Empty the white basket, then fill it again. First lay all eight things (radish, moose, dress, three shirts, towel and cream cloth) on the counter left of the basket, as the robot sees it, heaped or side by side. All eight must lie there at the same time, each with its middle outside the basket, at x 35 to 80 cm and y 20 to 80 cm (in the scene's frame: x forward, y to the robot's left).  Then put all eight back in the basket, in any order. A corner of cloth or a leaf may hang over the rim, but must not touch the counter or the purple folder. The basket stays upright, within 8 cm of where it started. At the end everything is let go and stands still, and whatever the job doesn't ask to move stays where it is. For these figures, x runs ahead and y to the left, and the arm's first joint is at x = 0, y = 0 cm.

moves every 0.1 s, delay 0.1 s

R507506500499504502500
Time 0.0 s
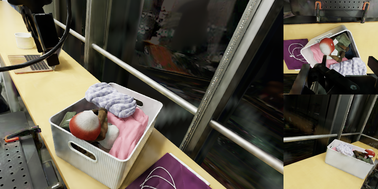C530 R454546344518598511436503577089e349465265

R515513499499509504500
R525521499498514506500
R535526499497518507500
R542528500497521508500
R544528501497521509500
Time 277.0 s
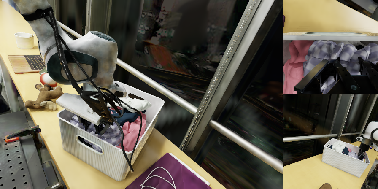C530 R481616359500600500409500541040e411468313

hold
R500490500
R500480500
R500462500
R499446499
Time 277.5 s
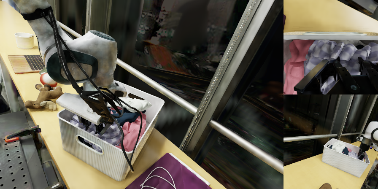C530 R481614360501600501409500541040e409467311

R498434498
R497428496
R497436494
R497448492497500501500
R497468491496500501500
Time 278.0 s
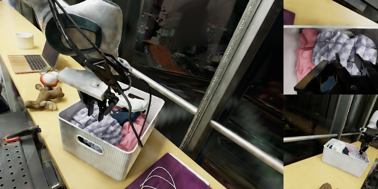C530 R481593361501600504409499540040e401462304

R498484490496500501500
R499494491495500501500
R499497491495501501500
R499498491496501501500
R500497492496501501500
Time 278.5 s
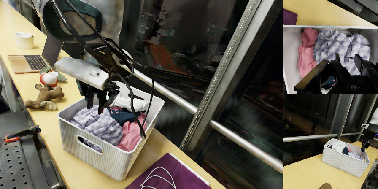C530 R480589361500600503408499540040e398460301

R501497494497501500500
R501497496
R500497499
R499498500
R499498501
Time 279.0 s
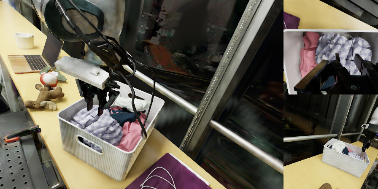C530 R481589359500600500409500541040e398460301

R499499501
hold
hold
hold
hold
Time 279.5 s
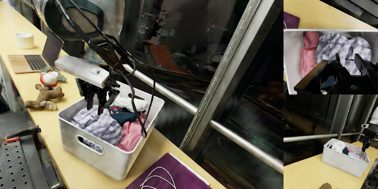C530 R481588359500600501409500541040e398460301

hold
R491500509500503500529
R483500518500505500529
R474500528500508500526
R468501534500509500517
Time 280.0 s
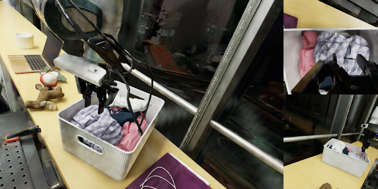C530 R478588363500600501411500545060e397460301

R465501536500509500508
R474501525500507500500
R474501524500507500500
R474501524500508500500
R470501529500510500500
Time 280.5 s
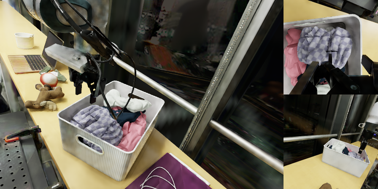C530 R467588375500600501416500554069e395460304

R476501524500507500500
R475501526500507500500
R475502528500508500500
R472502533499510500500
R479502527499508500500
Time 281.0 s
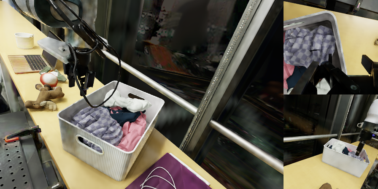C530 R457588385500600501422500563069e393460305

R478503530499508500500
R478504532500508500500
R474506536500509501500
R480506530499507501500
R479507532499508501500
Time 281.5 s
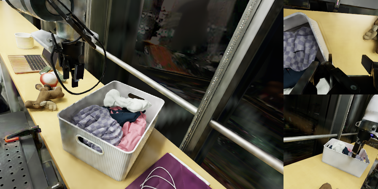C530 R447587396501600501429500571069e392460308

R478507534499509501500
R474507538499510501500
R479507531499507501500
R477507532499507501500
R476507534499508501500
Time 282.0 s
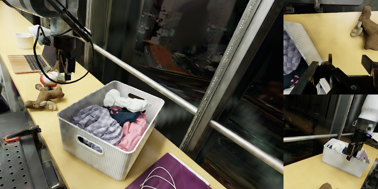C530 R437587407501600501438500578069e392462313

R473507538499509501500
R478507532499507501500
R478507532499507501500
R479508531499508501500
R480507531499508501500
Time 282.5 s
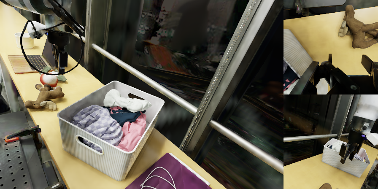C530 R429587416502600501445500584069e392464318

R481508529499507501500
R484508524499505501500
R487508521499504502500
R490508518499503502500
R491507516499503502500
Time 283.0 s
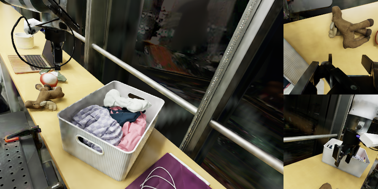C530 R423587424501600501451500587069e392466322

R491507515499503501500
R491507514
R491507513
R491507513499502501500
R493507511
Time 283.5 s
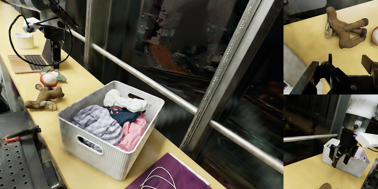C530 R420587427502600501454500589069e392467324

R495508509
R496508507
R497508506
R498507505
R498507505
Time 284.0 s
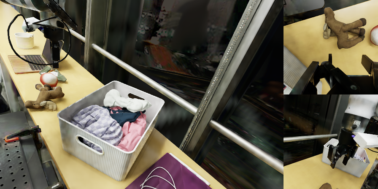C530 R420587428502600500455501589069e392467325

R498506505
R499505503
R500503502
hold
R501499499
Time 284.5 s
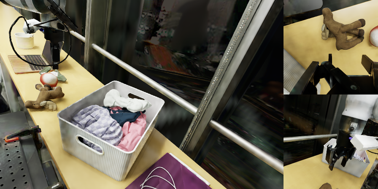C530 R419589429501600500455501589069e393468327

R501498499
R500498499
R499498499
R499499498
R500499498
R500499498
R500499498
R500499498
R496511498500497500500
R492523497500494500500
R489537497500491500500
R487548499501489501500
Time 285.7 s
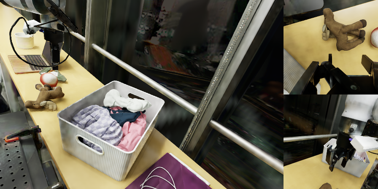C530 R418592428501600498452502588069e393469328

R487554501502487501500
R491543502502490501500
R494543503502493500500
R496543504502496500500
R497548504502497500500
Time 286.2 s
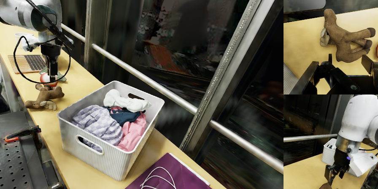C530 R414608427500600498444502583069e396474334

R497539504502498500500
R499538504
R501538504
R502534504
R502532505
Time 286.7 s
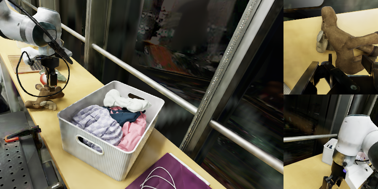C530 R413621427499600498443501582069e398479339

R502529505
R502527506
R503520507
R503516505
R502514504
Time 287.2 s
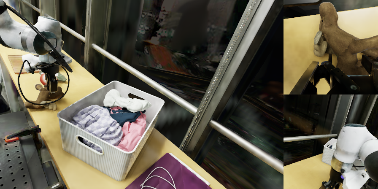C530 R413627427499600499443500582069e399482342

R502512503
R502512503501500498460
R501511502501500499460
R501509500500500499460
R500509499500500500460
